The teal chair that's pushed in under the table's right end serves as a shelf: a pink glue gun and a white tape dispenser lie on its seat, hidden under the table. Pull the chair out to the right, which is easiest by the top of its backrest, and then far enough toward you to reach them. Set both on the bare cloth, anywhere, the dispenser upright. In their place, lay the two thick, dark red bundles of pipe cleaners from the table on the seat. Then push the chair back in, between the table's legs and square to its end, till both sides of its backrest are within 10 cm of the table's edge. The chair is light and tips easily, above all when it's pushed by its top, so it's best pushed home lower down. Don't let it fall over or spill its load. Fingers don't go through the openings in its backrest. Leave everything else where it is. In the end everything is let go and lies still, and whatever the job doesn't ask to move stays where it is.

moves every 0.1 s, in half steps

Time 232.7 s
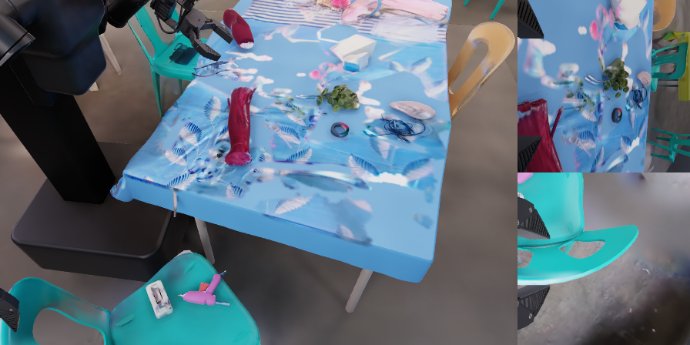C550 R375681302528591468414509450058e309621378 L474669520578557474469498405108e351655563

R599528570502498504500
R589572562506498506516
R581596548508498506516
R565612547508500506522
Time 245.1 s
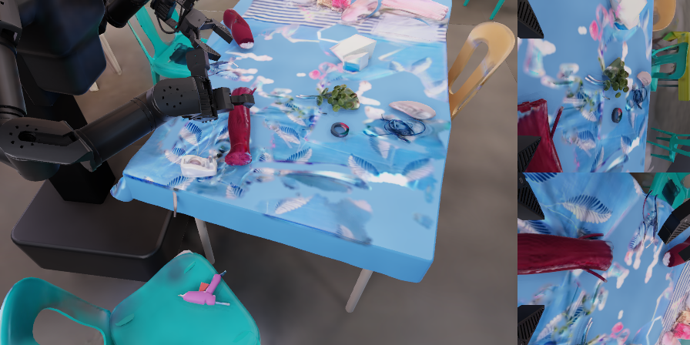C550 R478677461521571568596472499098e395620362 L474669520578557474469498405108e351655563

R506552512
R504580518500496502500
R504594522
R504582520
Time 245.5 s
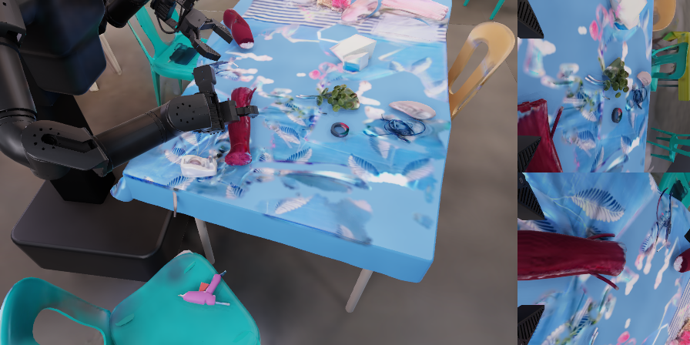C550 R479691464519571568596472502098e398625367 L474669520578557474469498405108e351655563

R502566518
R502546516
R500538514
R498522508502498500460
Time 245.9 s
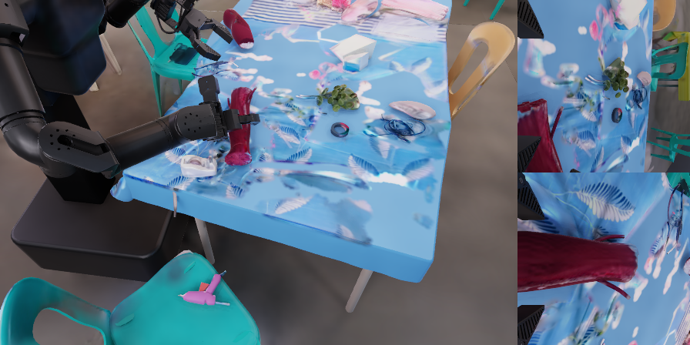C550 R480700467519570568596472502096e399629371 L474669520578557474469498405108e351655563

R498510502502500500460
R498504498500500502460
R498502500500500502460
R500502500500500500460
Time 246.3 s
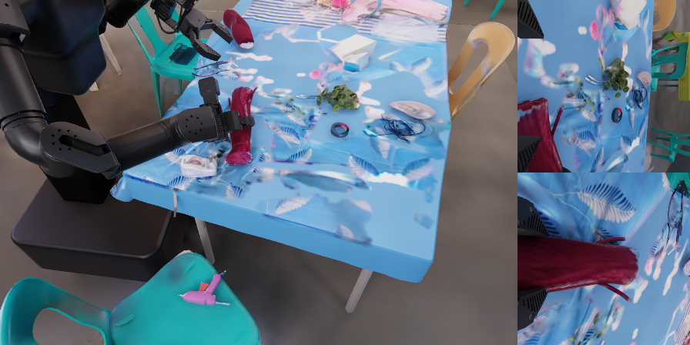C550 R480700467519570569596472502059e399630372 L474669520578557474469498405108e351655563

R498502500500500500460
R498502500500500500460
R498502500500500500460
R500472500
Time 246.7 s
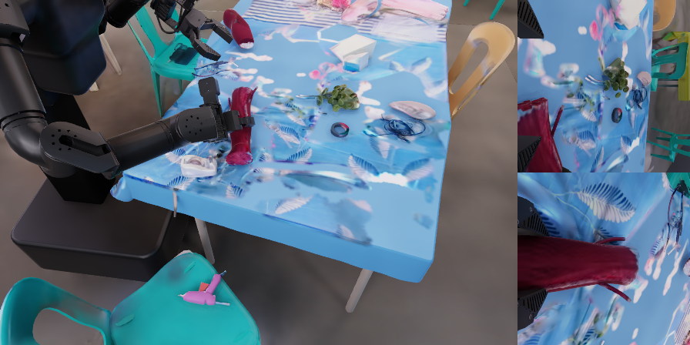C550 R480700467519570569596472502059e399630372 L474669520578557474469498405108e351655563

R500444500
R506414500
R508402500
R508422502e498486488
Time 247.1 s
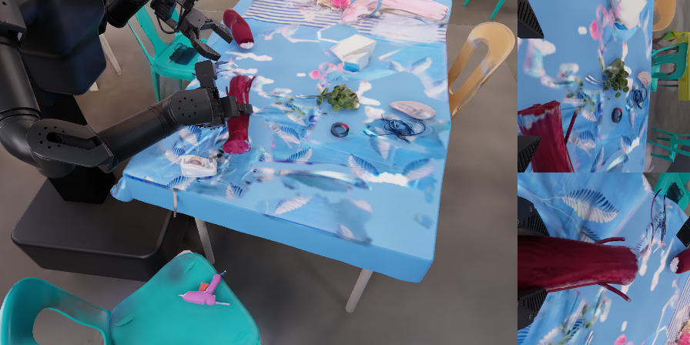C550 R479688467518571568597474502059e399625368 L474669520578557474469498405108e351655563

R508444502e498494494
R504472502
R502488502
R502494498
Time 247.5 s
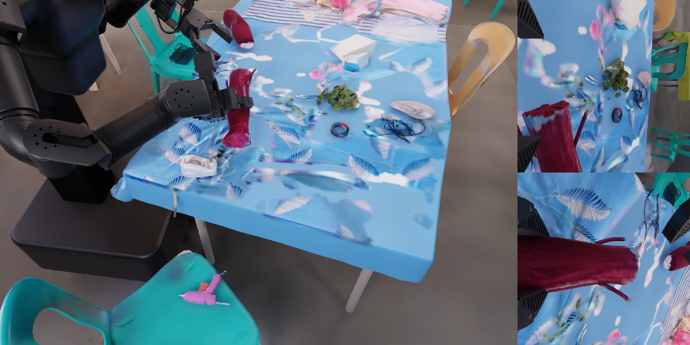C550 R480682467518570569596473502059e399624368 L474669520578557474469498405108e351655563

R502494498
R502494500
R502494502
R502494500
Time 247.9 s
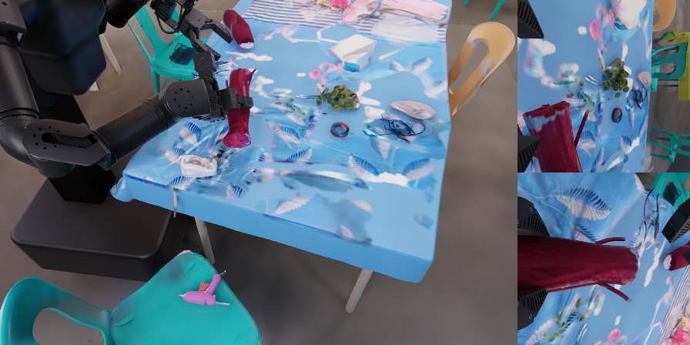C550 R480682467518570569596473502059e399624367 L474669520578557474469498405108e351655563

R502496500
hold
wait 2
R496498478500514500490
R493498454500528500490
